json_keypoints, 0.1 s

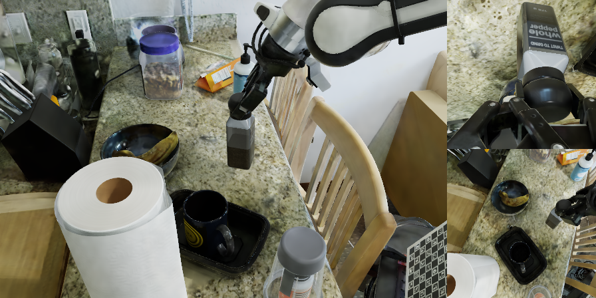R 563 -48 189, 46 13 -88, -25 97 1, 51. Camera 321 582 628, 31 -71 -63, -91 -41 0
{"arm": {"points": [507.6, -64.6, 294.3, 571.8, -82.6, 188.4, 553.8, -14.4, 189.4]}}

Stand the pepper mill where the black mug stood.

{"arm": {"points": [478.1, -85.1, 281.7, 539.9, -88.5, 177.8, 534.1, -58.8, 177.7]}}
